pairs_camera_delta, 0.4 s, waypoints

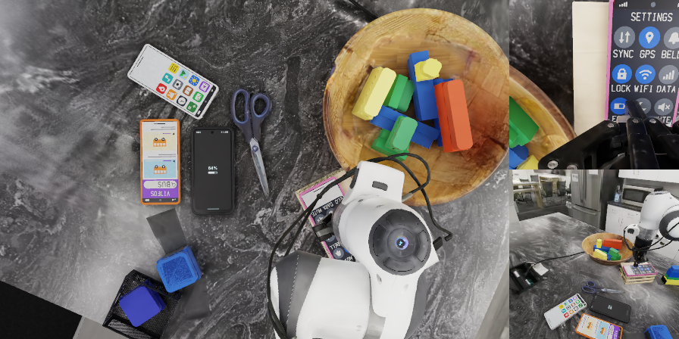R 154 76 879, 0 -1 100, -88 48 0, 0. Camera 972, 0 1 -100

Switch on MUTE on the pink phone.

position x=-21 y=+10 z=-4 rotation rx=-0.1 ry=+0.1 rz=+0.8
